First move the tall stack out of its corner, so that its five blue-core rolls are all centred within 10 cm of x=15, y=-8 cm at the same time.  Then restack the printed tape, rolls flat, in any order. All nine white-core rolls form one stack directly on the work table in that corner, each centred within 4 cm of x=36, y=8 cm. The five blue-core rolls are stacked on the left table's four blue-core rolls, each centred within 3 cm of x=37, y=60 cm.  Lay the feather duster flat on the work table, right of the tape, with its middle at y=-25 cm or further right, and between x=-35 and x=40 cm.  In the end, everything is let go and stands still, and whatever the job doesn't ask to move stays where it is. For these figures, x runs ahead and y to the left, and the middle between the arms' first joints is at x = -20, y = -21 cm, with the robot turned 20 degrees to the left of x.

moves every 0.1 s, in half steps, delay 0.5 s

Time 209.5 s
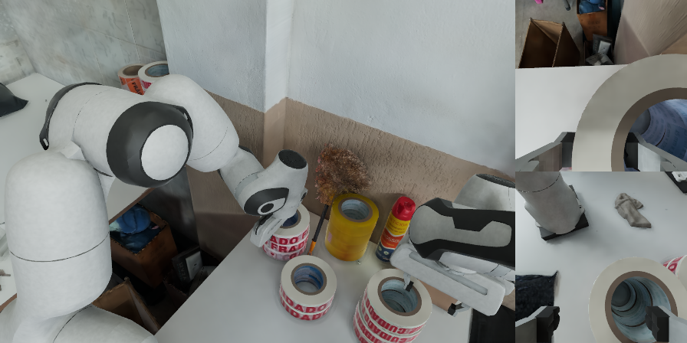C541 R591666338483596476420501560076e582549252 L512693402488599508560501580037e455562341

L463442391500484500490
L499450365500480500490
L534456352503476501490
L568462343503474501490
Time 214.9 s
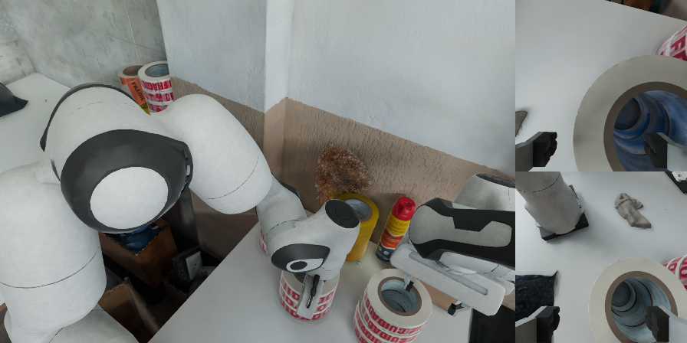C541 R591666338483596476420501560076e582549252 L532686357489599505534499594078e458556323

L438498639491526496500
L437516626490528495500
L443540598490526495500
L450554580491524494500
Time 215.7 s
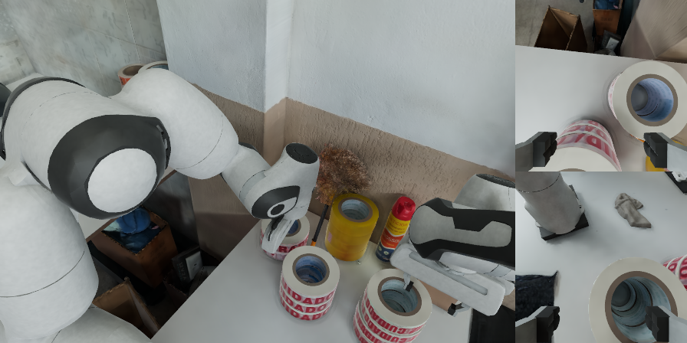C541 R591666338483596476420501560076e582549252 L514680393492599506552498586078e452555327

L514500515499508498500
L508494509500506500500
L504492507
L504490507
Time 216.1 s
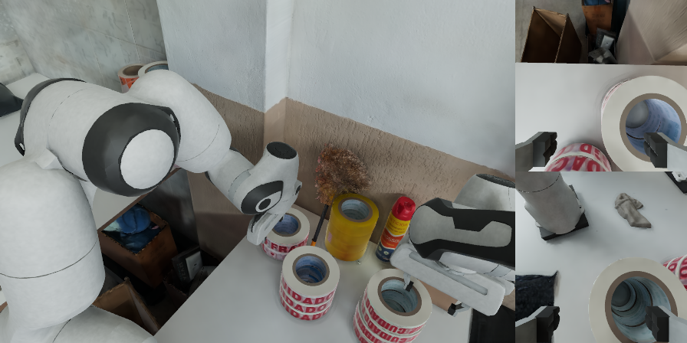C541 R591666338483596476420501560076e582549252 L511687400495600504557500582078e452558335

L503492505
L501494502
hold
hold
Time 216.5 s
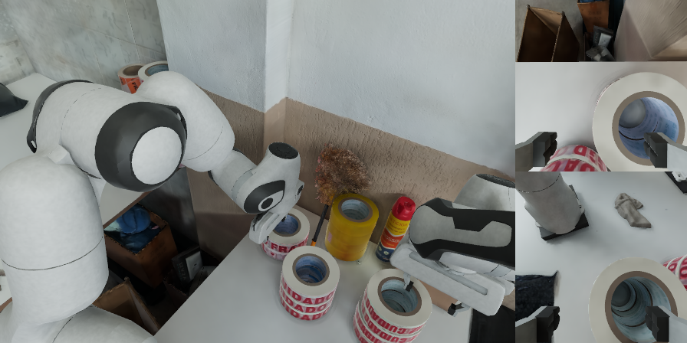C541 R591666338483596476420501560076e582549252 L512688402495600504559500581078e453560338

L498498497
hold
hold
hold
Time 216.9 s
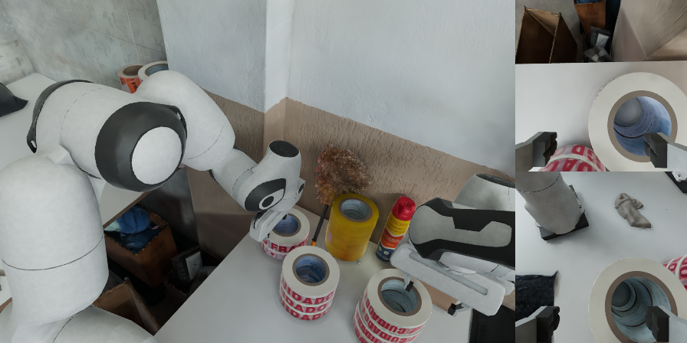C541 R591666338483596476420501560076e582549252 L513688403496600504560499580078e453560338

hold
L501522502
L503546501
L504578502
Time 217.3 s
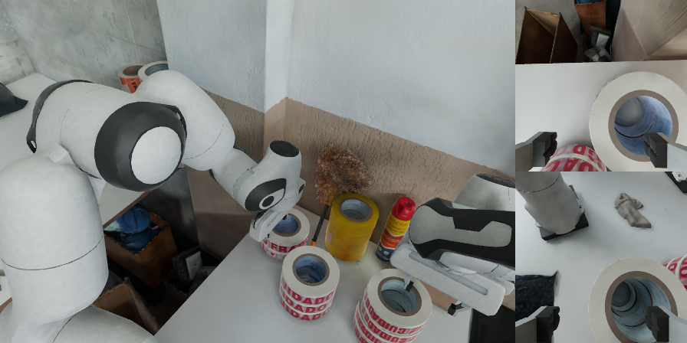C541 R591666338483596476420501560076e582549252 L513688402496600504560500580078e453560338

L505602504
L507606507
L511600507
L514562508504496495500
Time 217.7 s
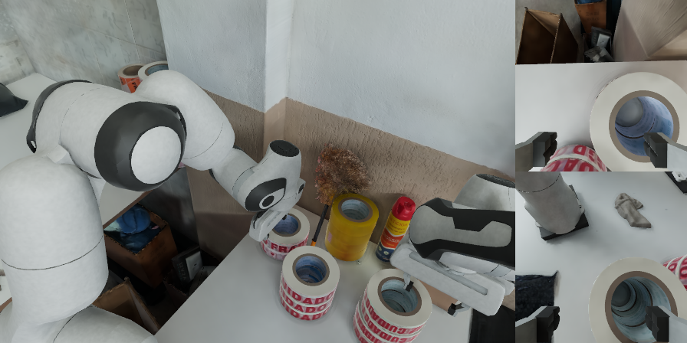C541 R591666338483596476420501560076e582549252 L512689402495600503561501580078e454561340

L515526509505498497500
L512504509507498496460
L511496510508498498460
L508496505506498499460
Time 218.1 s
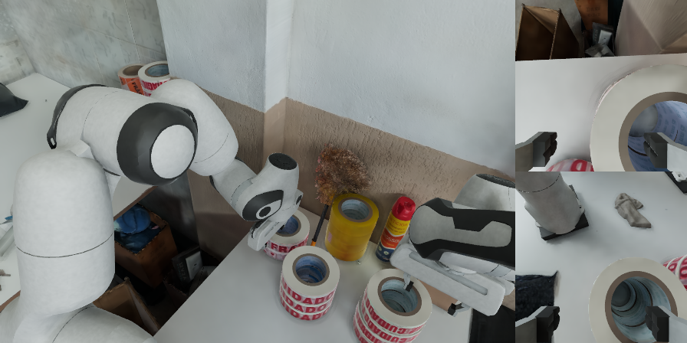C541 R591666338483596476420501560076e582549252 L511701402494600501561503579078e456565345

L506500501506498499460
L506500501506498499464
L506500501506498499464
L503500501506498499464
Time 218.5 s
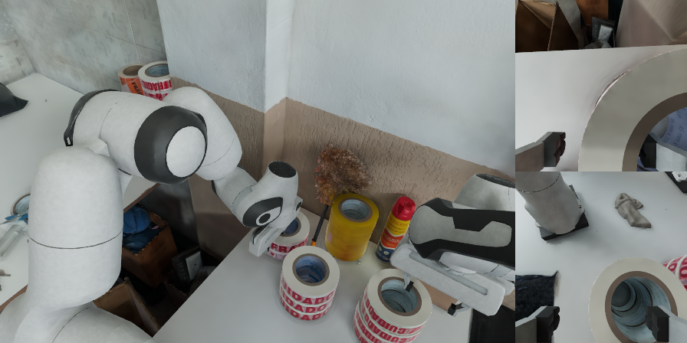C541 R591666338483596476420501560076e582549252 L512704402495600501561502579041e458568349

L502478499
L499456498
L489424486502496499490
L479394473502492499490
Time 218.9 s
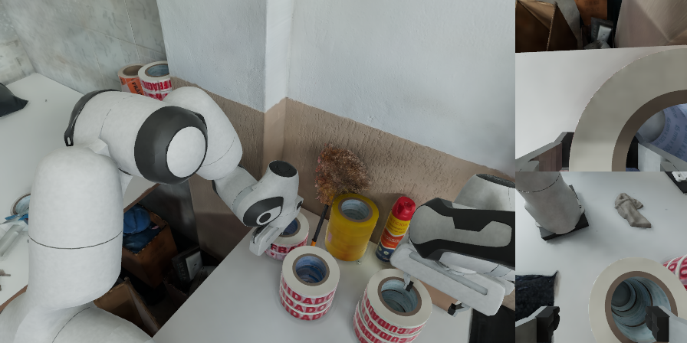C541 R591666338483596476420501560076e582549252 L513704403495600502561501579037e458568348

L466362446500488500490
L455340422498486501490
L468348395498480501490
L484364378498476501490
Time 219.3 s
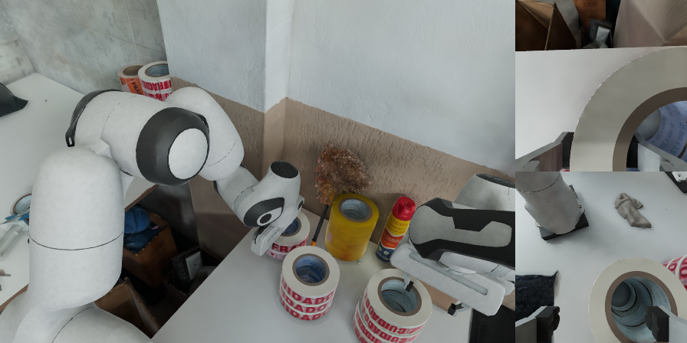C541 R591666338483596476420501560076e582549252 L514703403496600504560500580037e458566345

L519402359498468501490
L548436349499462503490
L571460344499460503490
L583474345498458501490
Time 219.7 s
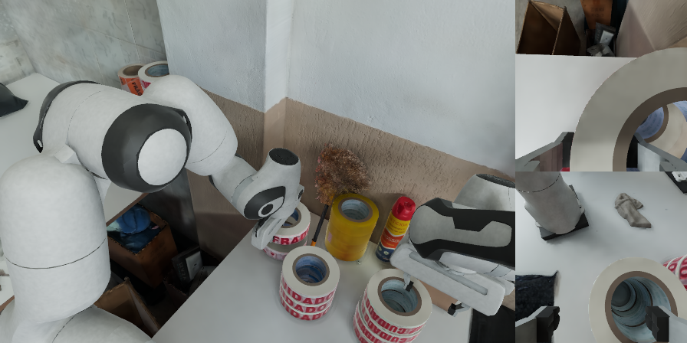C541 R591666338483596476420501560076e582549252 L512686397496600503553499585037e453558333

L577488366497460502490
L566498386497460502490
L540516424497472502490
L523534453497482502490
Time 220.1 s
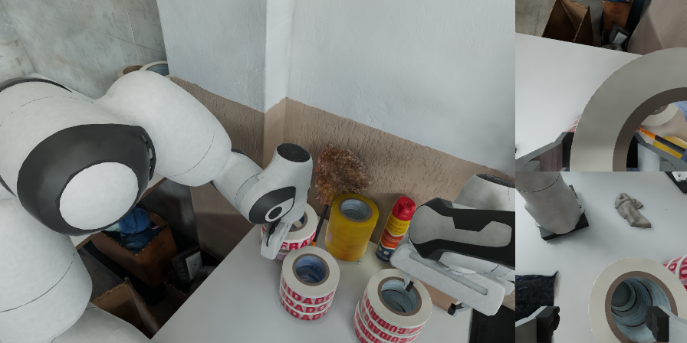C541 R591666338483596476420501560076e582549252 L519675377496600503539498592037e450552317

L509538480497490502490
L504538495
L503526501
L502514503
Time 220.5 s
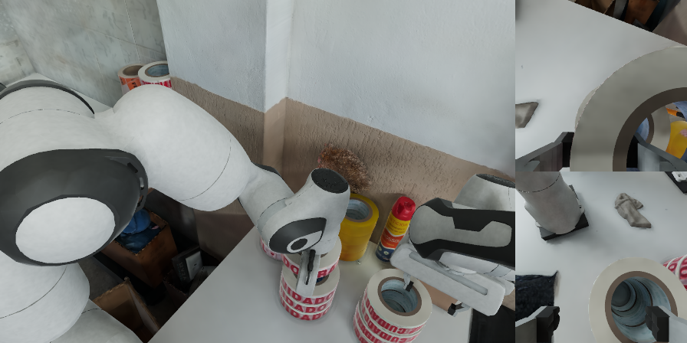C541 R591666338483596476420501560076e582549252 L532675358495600503521498598037e452551313

L503502505
L502496508
L502494508
L502494508
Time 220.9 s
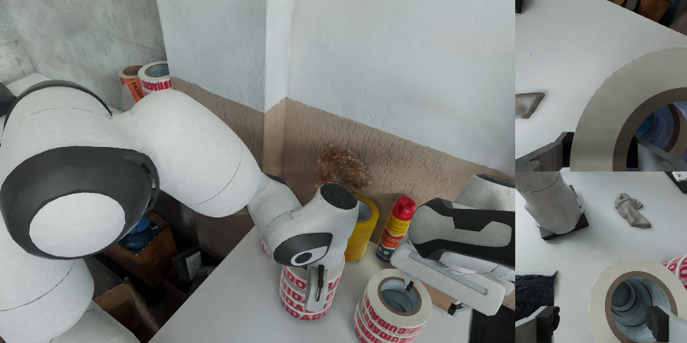C541 R591666338483596476420501560076e582549252 L533680355494600501517500599037e454552315

L501496506
L501496506
L502496503
hold
hold
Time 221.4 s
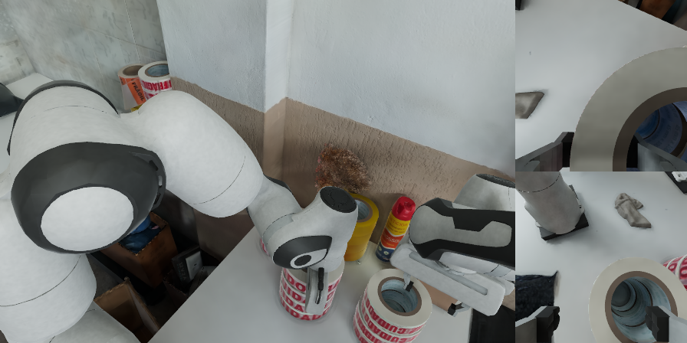C541 R591666338483596476420501560076e582549252 L533681355494600501517500599037e455553317

hold
hold
hold
hold
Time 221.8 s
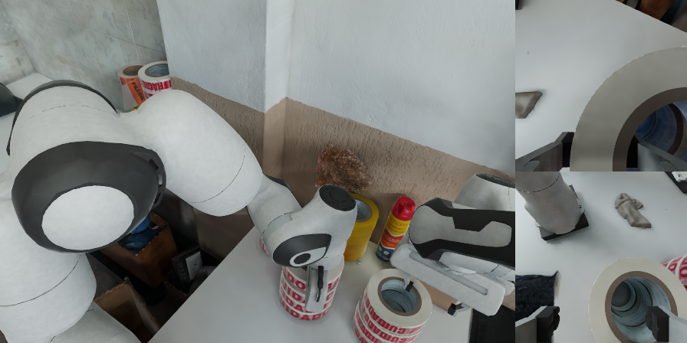C541 R591666338483596476420501560076e582549252 L533681356495600501517499599037e455553317

hold
hold
L498510501
L498520501
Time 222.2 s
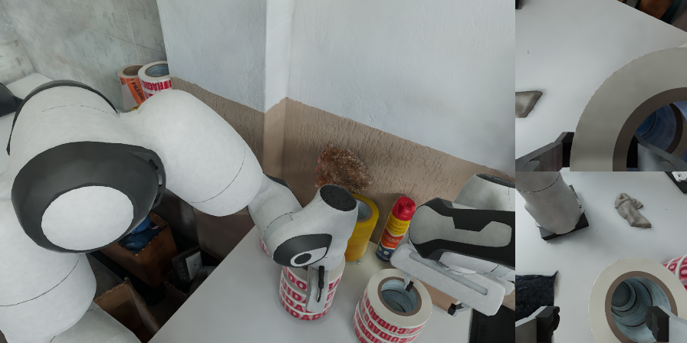C541 R591666338483596476420501560076e582549252 L533681355495600501517499599037e455553317

L498528501
L500534500
L500530500497500499540
L501522502496500498540
L501516502498500497540
L501514502499500498520
L497514499
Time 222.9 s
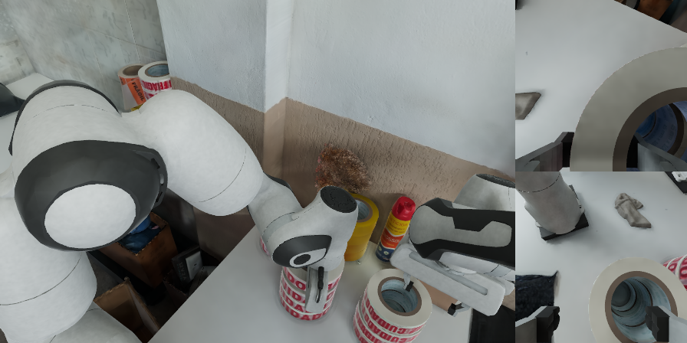C541 R591666338483596476420501560076e582549252 L533682355494600502518499598037e455553318

L496516498
L496516498
L498514497
L498490497
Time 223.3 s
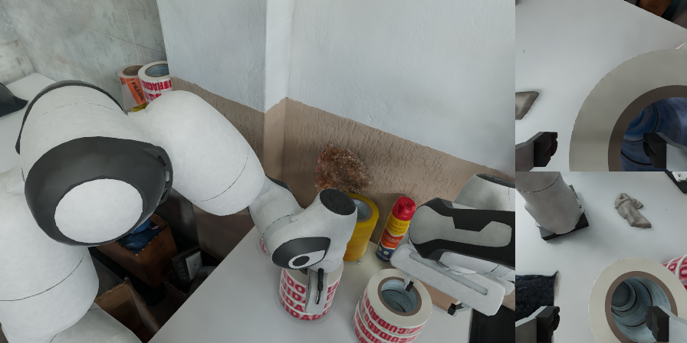C541 R591666338483596476420501560076e582549252 L533683356495600502518499598078e456554319

L500464496
L499428498
L497396499
L487398517498506501500
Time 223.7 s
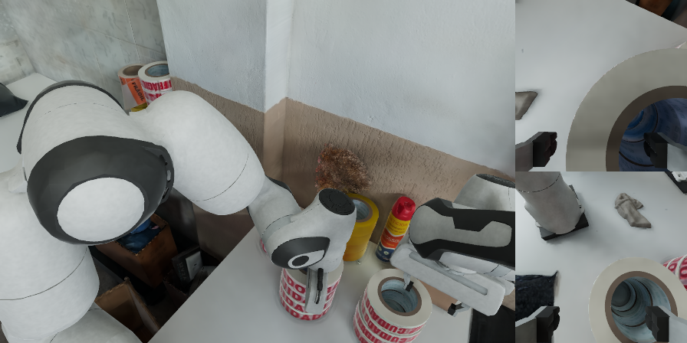C541 R591666338483596476420501560076e582549252 L533684356495600502517499598078e456554319

L477412535499512503500
L461438571498518501500
L446462604496524500500
L437480630493528500500
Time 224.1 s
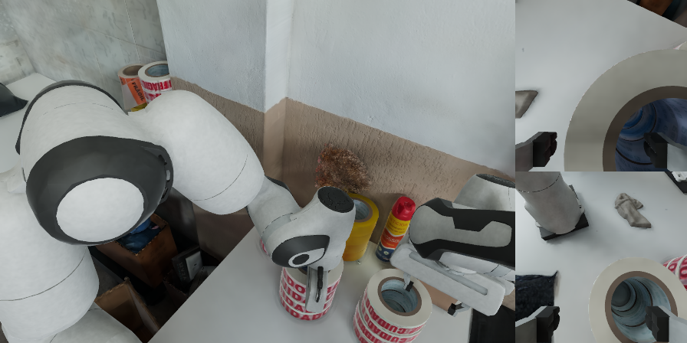C541 R591666338483596476420501560076e582549252 L534678358496600501517499599078e454553316

L434490641491530501500
L440522631491534501500
L446552618491536501500
L452594590493538500500
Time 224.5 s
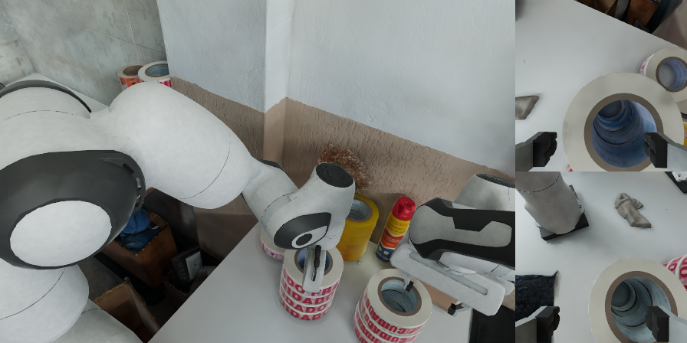C541 R591666338483596476420501560076e582549252 L530670366497600504524497597078e451551313

L457624571493538497500
L470632554493536497500
L480626548495532496500
L502594548495526496500
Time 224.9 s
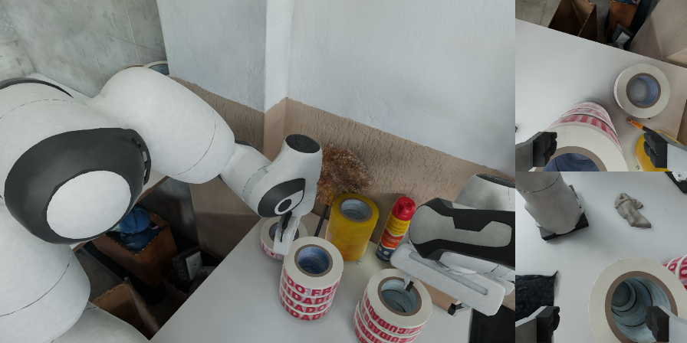C541 R591666338483596476420501560076e582549252 L518671387497600503538498593078e450553320

L520564551498522497500
L526530543498514497500
L523508533501510497500
L515496521501506497500
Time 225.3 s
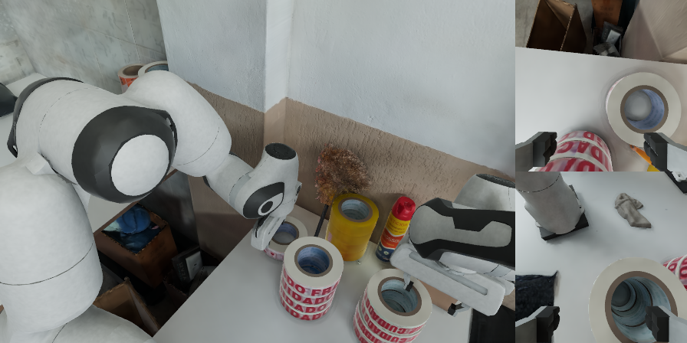C541 R591666338483596476420501560076e582549252 L511690396498600501552500585078e453558334

L510490513
L506490510
L505490509
L504492507
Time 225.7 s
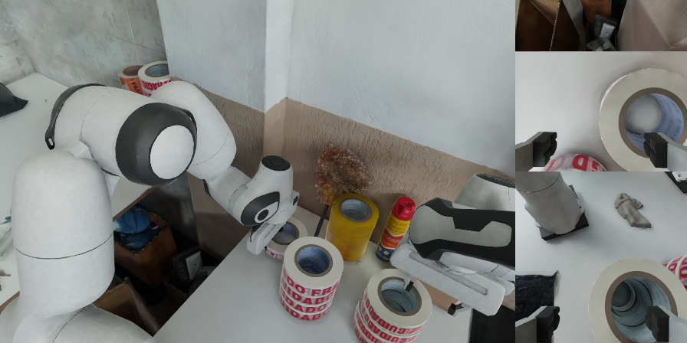C541 R591666338483596476420501560076e582549252 L512699401500600500558500581078e456564344

L502494503
hold
hold
hold
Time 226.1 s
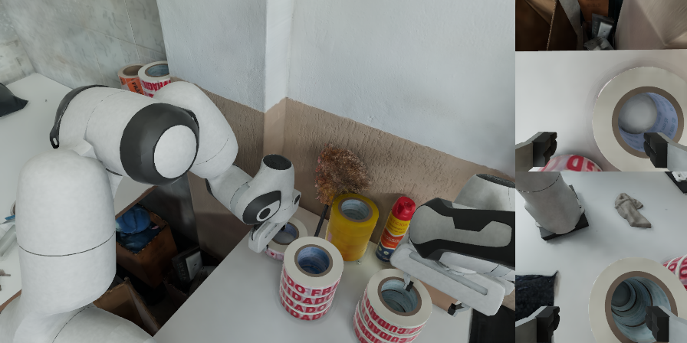C541 R591666338483596476420501560076e582549252 L513699402500600500559500580078e456565345

L501498497
L501498497
L501498497
hold
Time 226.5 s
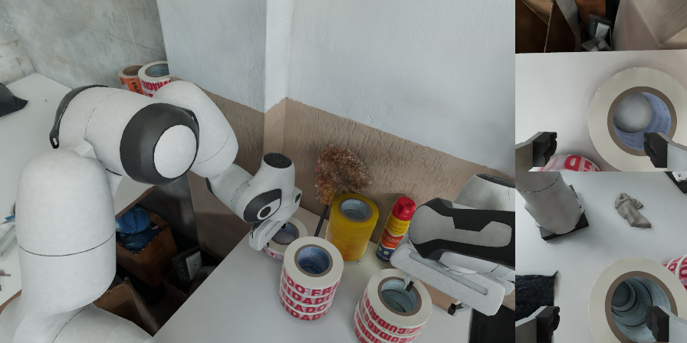C541 R591666338483596476420501560076e582549252 L513698403500600501560499580078e456565345

hold
L497522499
L496546505
L496578505
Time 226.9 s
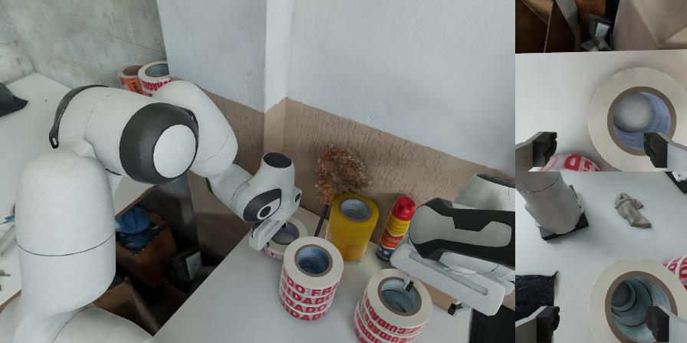C541 R591666338483596476420501560076e582549252 L513698403501600501560499580078e456565345

L498602508
L504606510
L508602509
L511564510
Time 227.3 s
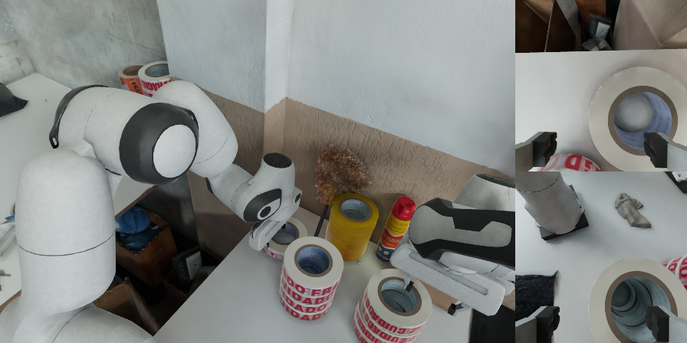C541 R591666338483596476420501560076e582549252 L512700402500600499560501580078e457566347

L512528512507500500500
L512506512507500500460
L510496513509500499460
L505498509507500500460
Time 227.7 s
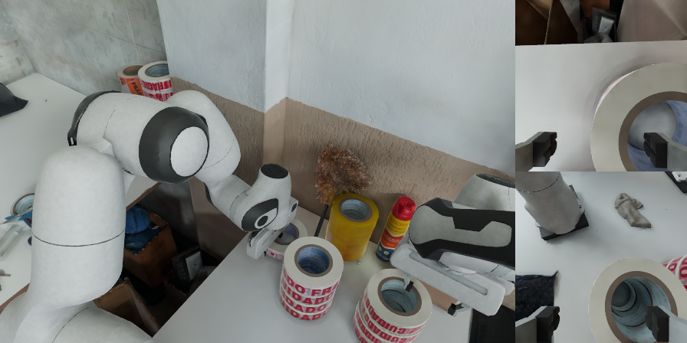C541 R591666338483596476420501560076e582549252 L511711402500600497560502580078e459571351

L503500505507498500460
L502502503507498500465
L502502503507498500465
L502502503506498501465
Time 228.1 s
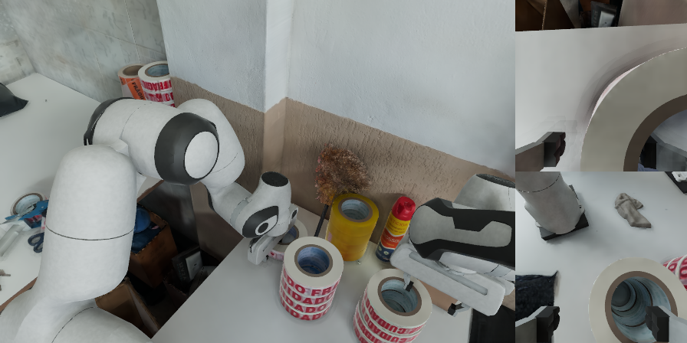C541 R591666338483596476420501560076e582549252 L512715402500600497560502580041e461574354

L501478502
L501454502
L493416493502498499490
L487378482502494499490
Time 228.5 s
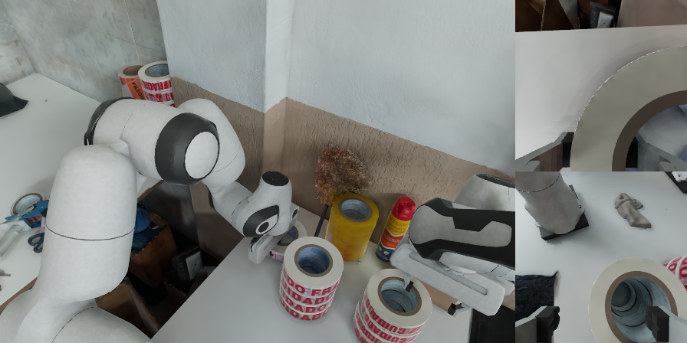C541 R591666338483596476420501560076e582549252 L512715403500600498560502580037e461574354

L478336464500490500490
L466308448498488501490
L458292436498488501490
L453290428498488501490
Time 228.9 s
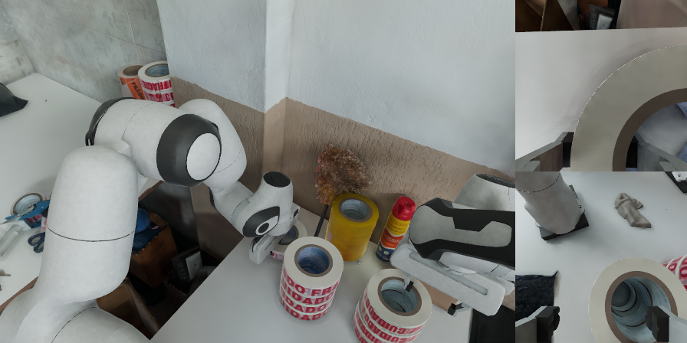C541 R591666338483596476420501560076e582549252 L513712404500600500560500580036e460571350

L469310411498484501490
L487334395498478501490
L525382369500466500490
L557422352498452501490
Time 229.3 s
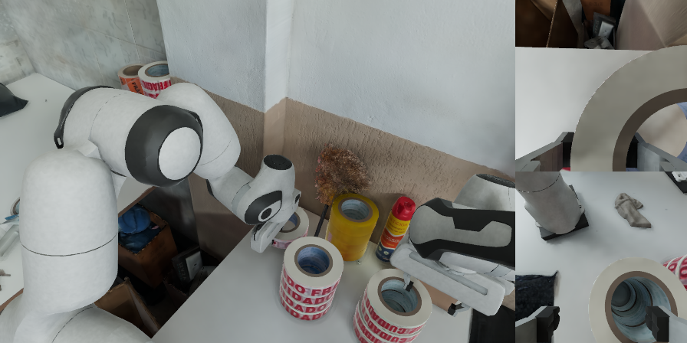C541 R591666338483596476420501560076e582549252 L512689400500600500553499585036e454560336

L584454338498446501490
L595474338497442502490
L589488354496444500490
L580496371496446500490
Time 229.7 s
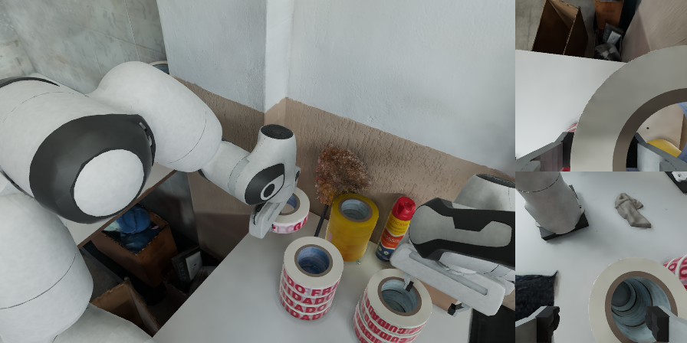C541 R591666338483596476420501560076e582549252 L512668391500600501544499590036e448552318

L552516409497460499490
L533534442497474499490
L514540473497486499490
L505542492497494499490
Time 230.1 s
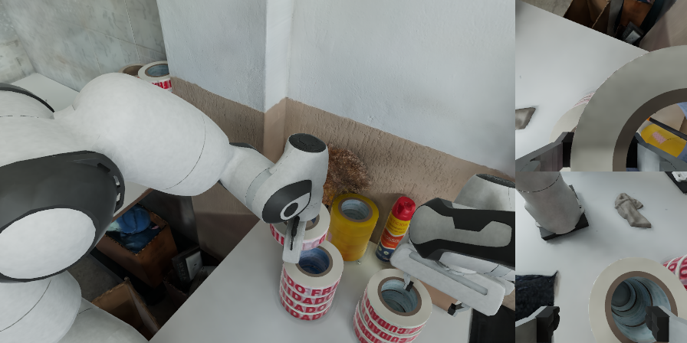C541 R591666338483596476420501560076e582549252 L528663367500600502518498598036e447550307

L502528499
L501516502
L500504504
L500498504
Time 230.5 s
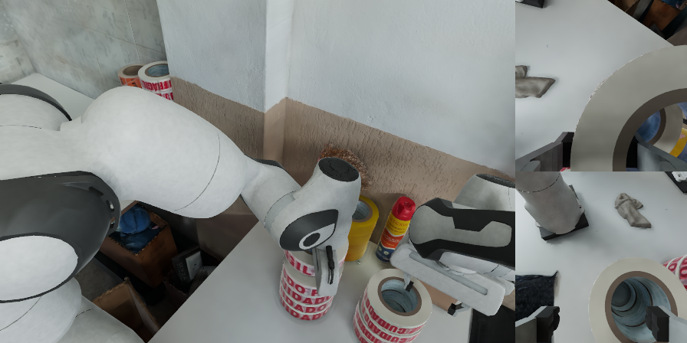C541 R591666338483596476420501560076e582549252 L535666355500600501501499600036e449550306

L500496504
L500496504
L499496503
L499496503
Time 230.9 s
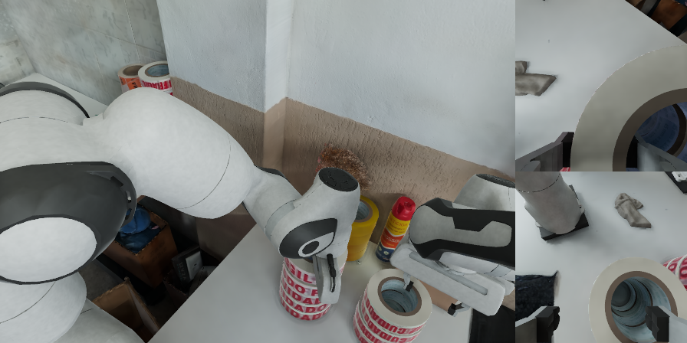C541 R591666338483596476420501560076e582549252 L536670354500600499500501600036e451551309

hold
hold
hold
hold
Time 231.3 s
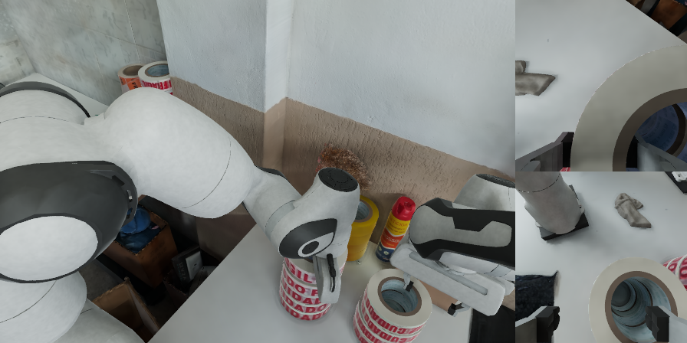C541 R591666338483596476420501560076e582549252 L536670355500600500500500600036e451551309

hold
hold
hold
hold
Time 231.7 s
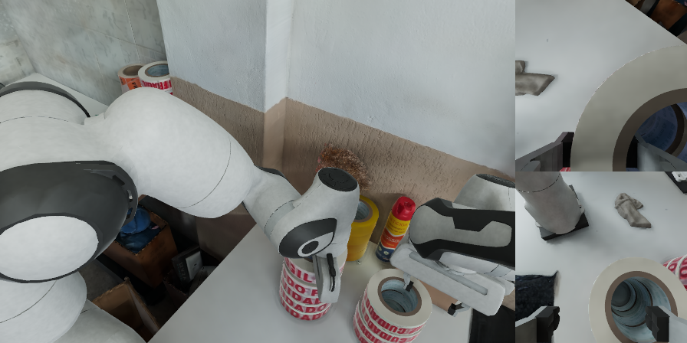C541 R591666338483596476420501560076e582549252 L536670355500600500500500600036e451551309

hold
hold
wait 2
L500510500
L501520502
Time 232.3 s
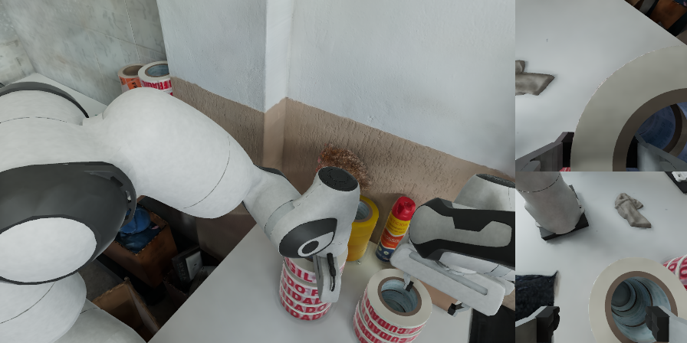C541 R591666338483596476420501560076e582549252 L536670355500600501500499600036e451551309

L501528502
L502534499
L502532499497498499540
L503526498497496499540
L503520498499496498540
L502520496498496501521
L501520494
L501520494
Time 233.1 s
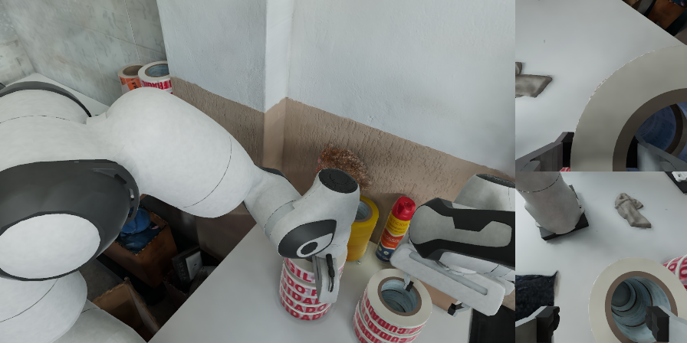C541 R591666338483596476420501560076e582549252 L535671355500600501501499600037e451551310

L501520494
L501518494
L502486496
L502454499
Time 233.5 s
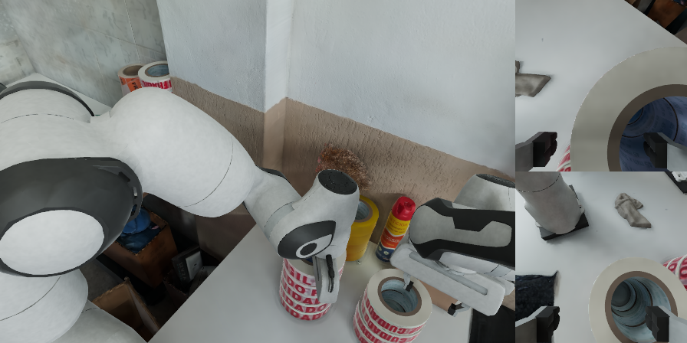C541 R591666338483596476420501560076e582549252 L536672356500600502501498600078e451551311

L499416503
L491386505
L460388527501508502500
L432402546501514502500
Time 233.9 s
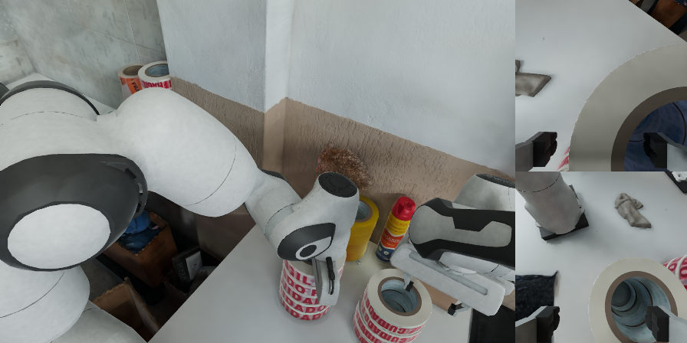C541 R591666338483596476420501560076e582549252 L536674355499600500500500600078e452551311

L395420574502518503500
L370434594502522503500
L355442604502524503500
L350444604502524503500
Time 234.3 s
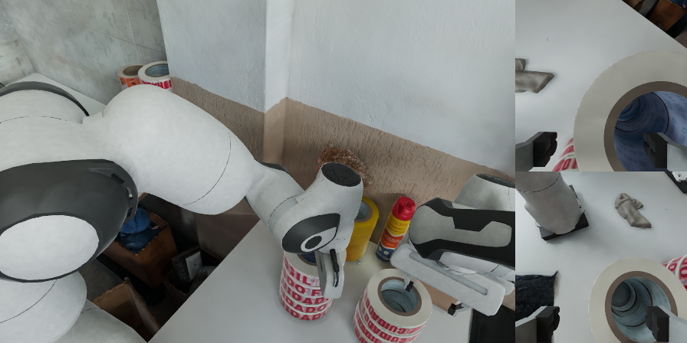C541 R591666338483596476420501560076e582549252 L536664357500600501499499600078e449550307

L353442600503526505500
L356442598503528505500
L358440597504528507500
L360440598504528507500
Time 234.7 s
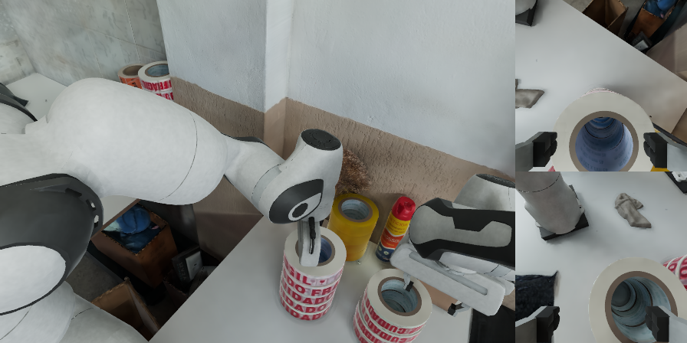C541 R591666338483596476420501560076e582549252 L522655373499600505507496600078e443549300

L364438600503528505500
L366436603503528505500
L367436605503528505500
L371438607501528506500
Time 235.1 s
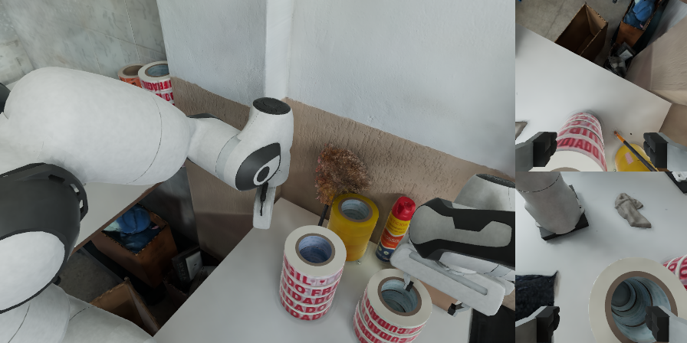C541 R591666338483596476420501560076e582549252 L501649391498600508518493598078e439549298

L373440611500528504500
L375444614499528506500
L376444616499528506500
L376442616499528506500
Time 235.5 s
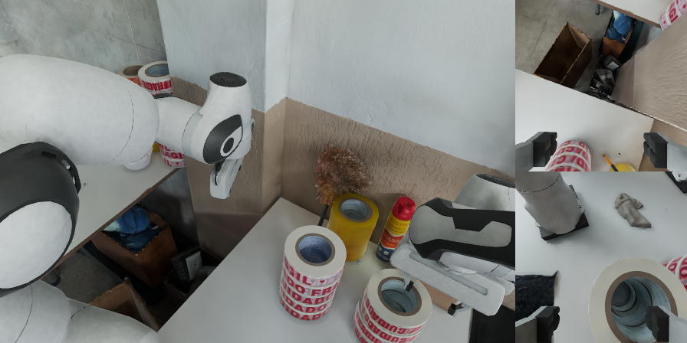C541 R591666338483596476420501560076e582549252 L480641408497599513529489595078e437549300

L375438614499530506500
L374434615500530504500
L373430614500528504500
L373426611499528503500
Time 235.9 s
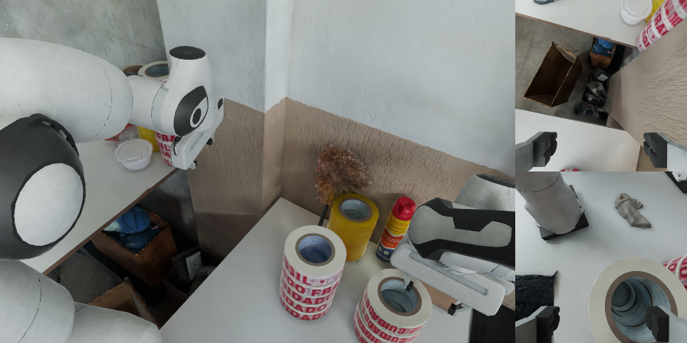C541 R591666338483596476420501560076e582549252 L459634425496598517540486591078e435549305

L375424610499528503500
L378420610500528500500
L381420611499530498500
L381418611501530497500
